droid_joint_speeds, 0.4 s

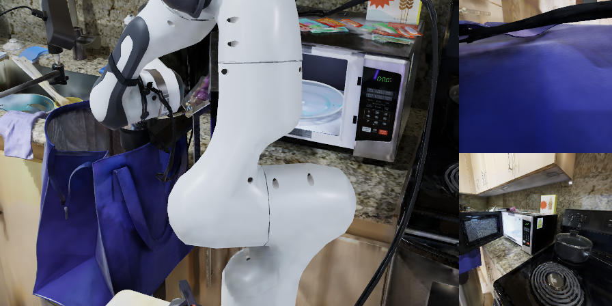R joints 30 18 19 -130 -11 148 -30, 343 409 17, -1 0 -100, -100 2 1, 44. Camera -672 -235 764, 81 34 -48, 40 -92 1

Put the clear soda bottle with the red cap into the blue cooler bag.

[-0.01, -0.06, 0.02, -0.01, 0.04, -0.05, -0.02, 0.49]
